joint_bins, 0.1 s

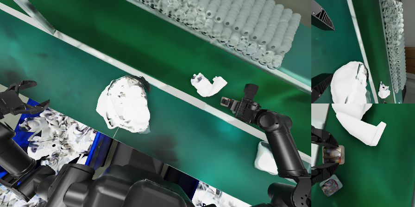R joints 78 -124 -69 -80 -125 52 -27, 554 -347 62, 35 3 -94, 8 -100 0, 35. L joints 25 35 74 -124 5 51 -98, 263 533 215, 70 -43 -57, -52 -86 2, 94. Camera 277 92 880, 15 -5 -99, 33 -94 9

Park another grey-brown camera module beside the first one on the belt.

131 126 129 130 130 125 130 48 128 128 128 128 128 128 128 255
